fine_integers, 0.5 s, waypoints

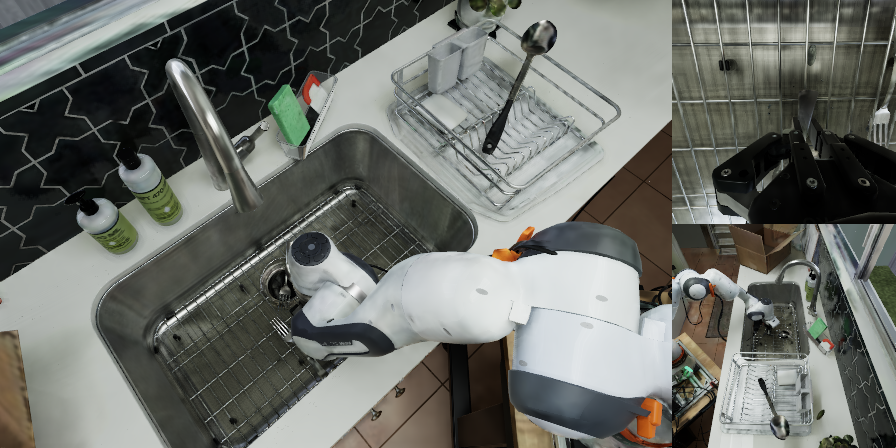R 586 -198 37, 0 0 -100, 74 67 0, 16. Camera 514 107 1043, 4 -47 -88, -100 -7 -1
58551,-19759,3711,-12796,-28686,-65,1613

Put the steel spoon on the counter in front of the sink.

58320,-19653,3990,-12754,-28685,-59,1604
